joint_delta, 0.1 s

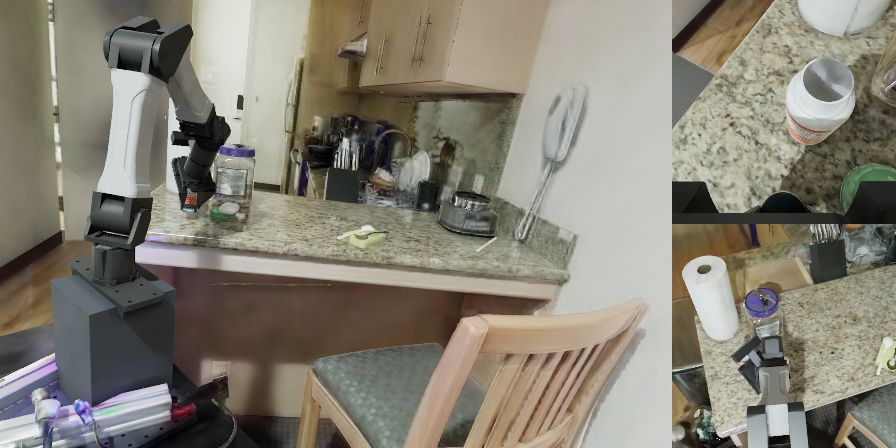R joints 30 101 61 -20 -27 -36, 303 238 36, 15 61 -78, 96 -28 -3, 36. Camera -302 -637 351, 79 54 -29, 60 -79 15

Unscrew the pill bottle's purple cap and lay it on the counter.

R505509473549514510464
